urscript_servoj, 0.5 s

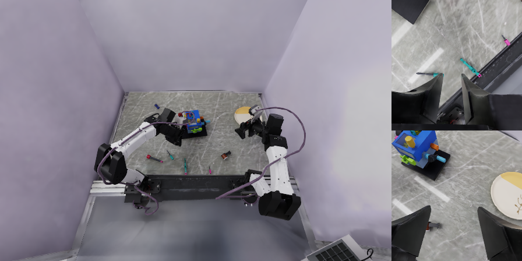R joints -12 49 47 -32 -42 -24, 268 -258 230, 75 52 -41, 58 -82 1, 81. L joints -32 81 62 -47 21 2, 220 102 135, 15 -50 -85, -64 -71 31, 33. Camera -196 22 937, 53 -3 -85, -2 -100 2
servoj([-0.2142, 0.8590, 0.8196, -0.5524, -0.7280, -0.4245]) # right
rq_move(16) # right
servoj([-0.5545, 1.4097, 1.0887, -0.8206, 0.3605, 0.0271]) # left
rq_move(159) # left

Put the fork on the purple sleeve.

servoj([-0.2173, 0.8674, 0.8222, -0.5641, -0.7312, -0.4279]) # right
servoj([-0.7434, 1.5611, 1.1770, -0.9921, 0.1691, -0.5261]) # left
